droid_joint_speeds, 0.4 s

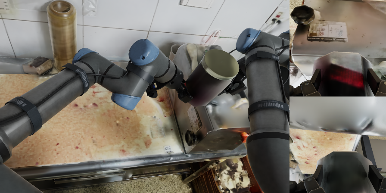R joints -111 -98 -78 -112 123 57, 446 -490 390, -6 60 -80, -100 -10 0, 72. L joints -129 -114 -77 -42 58 -147, 432 -372 381, 7 -73 -68, 99 10 0, 73. Camera 5 1 969, 54 -27 -80, -16 -96 22

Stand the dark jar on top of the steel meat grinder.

[-0.09, -0.07, 0.09, -0.08, -0.03, -0.11, 0.18, -0.07, -0.09, 0.13, 0.00, 0.04, -0.07, 0.18]
